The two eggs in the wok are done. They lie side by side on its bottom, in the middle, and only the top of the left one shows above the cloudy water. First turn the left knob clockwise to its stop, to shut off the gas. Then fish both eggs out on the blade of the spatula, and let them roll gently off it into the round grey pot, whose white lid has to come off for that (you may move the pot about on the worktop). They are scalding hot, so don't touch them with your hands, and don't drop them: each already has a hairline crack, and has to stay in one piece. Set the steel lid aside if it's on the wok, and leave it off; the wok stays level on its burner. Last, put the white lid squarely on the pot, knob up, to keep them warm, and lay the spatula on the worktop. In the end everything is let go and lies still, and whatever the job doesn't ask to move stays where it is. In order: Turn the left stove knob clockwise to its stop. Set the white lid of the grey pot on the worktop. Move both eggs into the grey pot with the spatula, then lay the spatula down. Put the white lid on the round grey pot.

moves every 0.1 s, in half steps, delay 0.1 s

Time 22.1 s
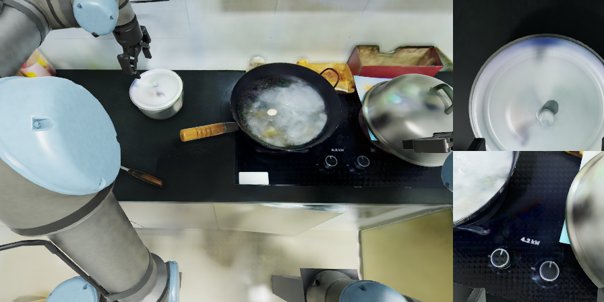C563 R612623320479586546596509527086 L429643397501600501522498597087

L513522513498494501500
L506510506
L501502502
hold
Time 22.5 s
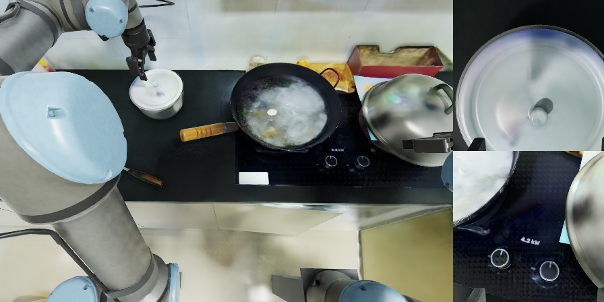C563 R612623320479586546596509527086 L431647399500600500518500598087

hold
hold
L500504500500500500460
L500508500500500500460
L500516500500500500460
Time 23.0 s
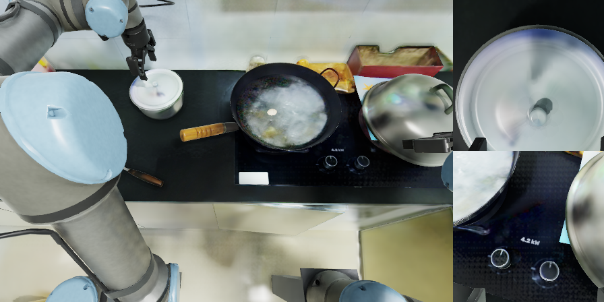C563 R612623320479586546596509527086 L431647399500600500518500598077

L501524497500500500469
L501530497500500500485
L501532497500500500492
L501534497
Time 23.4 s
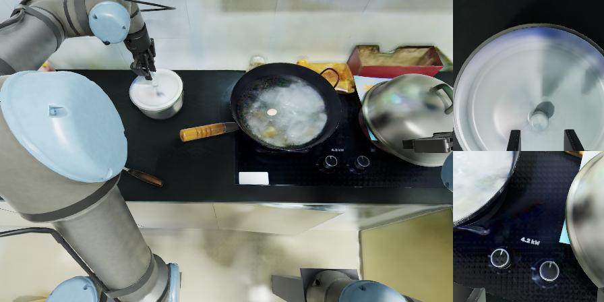C563 R612623320479586546596509527086 L431650399500600501518499598037

L503534497
L503532497
L501532497
L499528498
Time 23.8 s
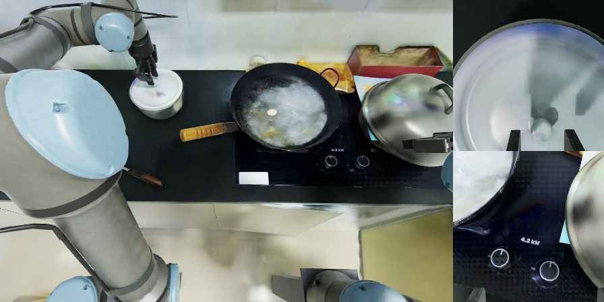C563 R612623320479586546596509527086 L431656399500600501519499598037

L499526498
L500518500
L500514500
L500508500498500501463
